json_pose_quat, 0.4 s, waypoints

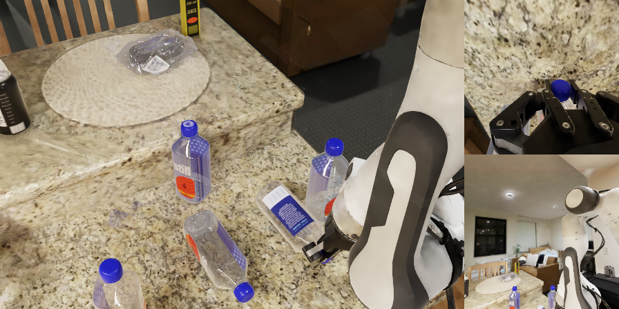R 388 16 26, 31 1 -95, 0 100 0, 32. Camera 23 421 741, 64 -38 -67, -51 -86 0
{"arm": {"position": [0.388, 0.016, 0.026], "rotation": [0.158, -0.001, 0.987, 0.002], "gripper": 0.032}}

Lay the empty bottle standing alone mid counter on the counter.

{"arm": {"position": [0.385, 0.017, 0.030], "rotation": [0.157, 0.000, 0.988, 0.003], "gripper": 0.057}}
